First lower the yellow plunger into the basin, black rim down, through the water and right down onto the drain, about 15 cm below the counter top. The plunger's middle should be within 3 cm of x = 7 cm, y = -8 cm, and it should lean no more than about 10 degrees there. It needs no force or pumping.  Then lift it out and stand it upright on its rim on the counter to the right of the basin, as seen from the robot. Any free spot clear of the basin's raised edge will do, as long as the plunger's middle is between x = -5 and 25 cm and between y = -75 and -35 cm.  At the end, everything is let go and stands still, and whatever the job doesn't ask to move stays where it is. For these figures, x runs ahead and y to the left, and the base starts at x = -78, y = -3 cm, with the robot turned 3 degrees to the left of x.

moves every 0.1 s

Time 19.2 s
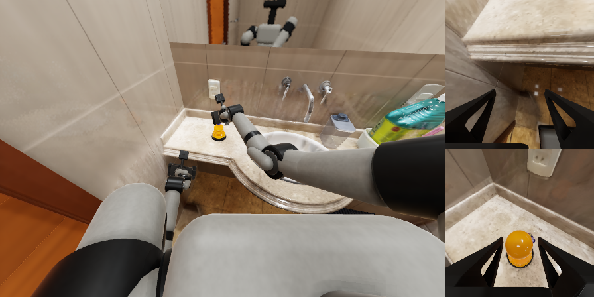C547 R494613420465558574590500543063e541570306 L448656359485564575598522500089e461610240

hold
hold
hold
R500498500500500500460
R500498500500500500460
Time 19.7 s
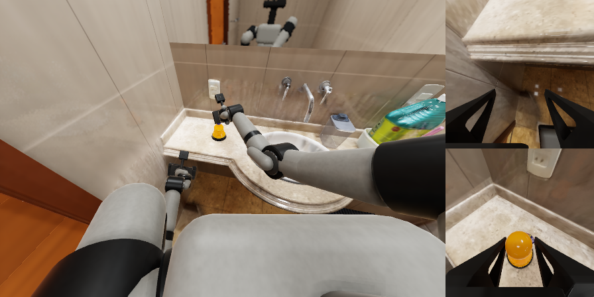C547 R494612421465558574590500543040e541570306 L448656359485564575598522500089e461610240

R500499500500500500460
R500499500500500500470
R500499500499500500471
R500499500499500500471
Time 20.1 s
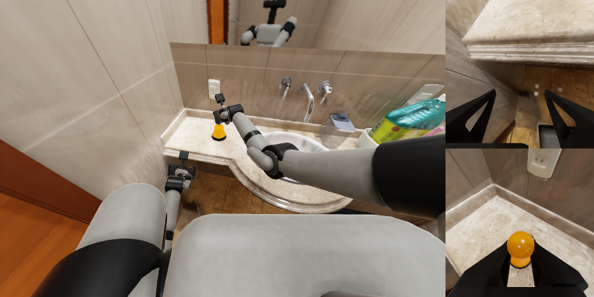C547 R494612421465558574590500543030e541570306 L448656359485564575598522500089e461610240

R499498500500499500471
R500489500
R501482499
R504470498501501500490
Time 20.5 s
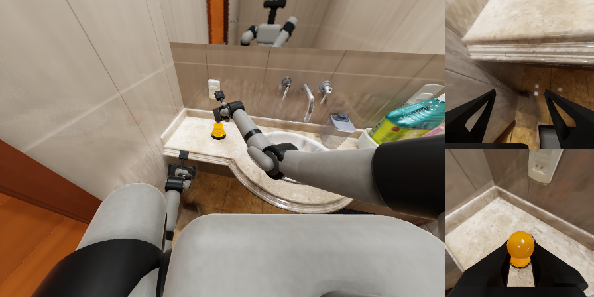C547 R494609420464558573590500544030e541570306 L448656359485564575598522500089e461610240

R509467496
R527474489500504499490
R543483483500507499479
R555499478499510499478
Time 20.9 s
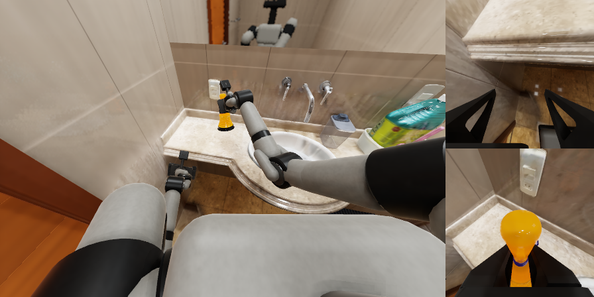C547 R503594416467556576592500539022e547578303 L448656359485564575598522500089e461610240

R558509475498510498478
R556509474498509498490
R554505475499509499490
R554504476500509500490
